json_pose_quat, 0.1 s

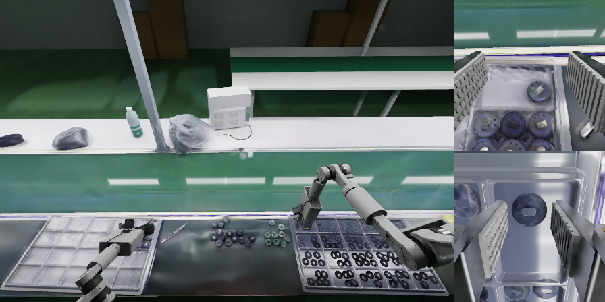R 529 -307 22, 0 0 -100, 100 -1 0, 33. L 490 340 99, 79 -2 -61, -2 -100 0, 59. Base. Camera 59 1 875, 74 1 -68, 1 -100 0
{"right": {"position": [0.529, -0.307, 0.022], "rotation": [0.002, 0.711, 0.703, 0.000], "gripper": 0.033}, "left": {"position": [0.490, 0.340, 0.099], "rotation": [0.006, 0.899, -0.007, 0.439], "gripper": 0.059}, "base": [0.000, 0.000, 0.000]}

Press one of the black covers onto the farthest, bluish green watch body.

{"right": {"position": [0.529, -0.307, 0.018], "gripper": 0.035}, "left": {"rotation": [0.006, 0.898, -0.008, 0.439], "gripper": 0.062}, "base": [0.000, 0.000, -0.001]}
